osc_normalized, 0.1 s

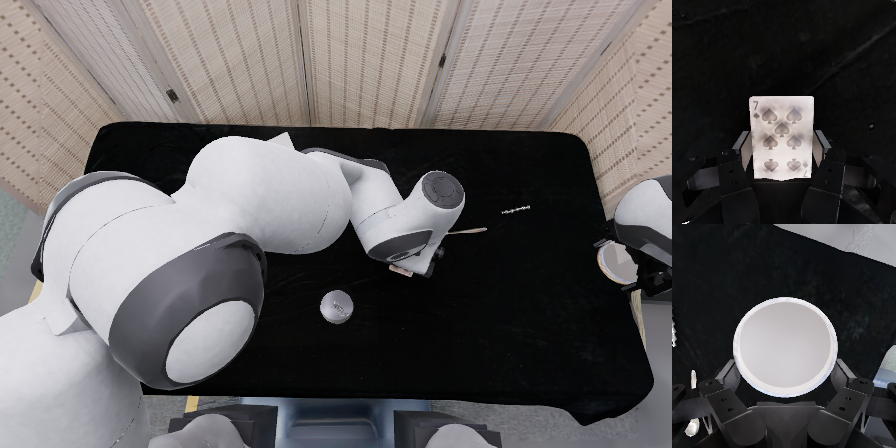R 364 -523 198, -1 0 -100, -95 -32 1, 81. L 422 -156 48, 2 1 -100, 32 95 1, 54. Camera 133 -9 861, 41 2 -91, 4 -100 -1

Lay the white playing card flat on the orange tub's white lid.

[0.017, 0.079, -0.014, 0.000, 0.000, 0.000, 0.01, 0.002, 0.047, 0.025, 0.002, 0.001, 0.024, -0.26]
